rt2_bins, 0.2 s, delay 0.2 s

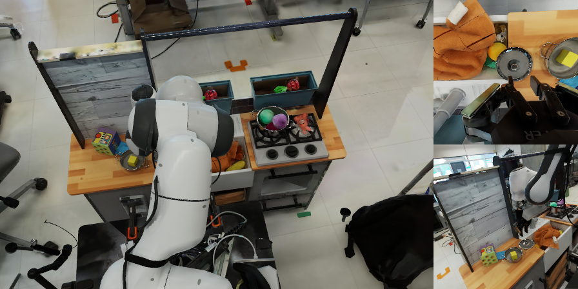R 641 56 89, 10 -2 -99, -1 100 -2, 39. Camera -139 -80 1271, 53 -6 -84, -12 -99 0

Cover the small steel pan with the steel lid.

0 128 127 123 128 129 128 142
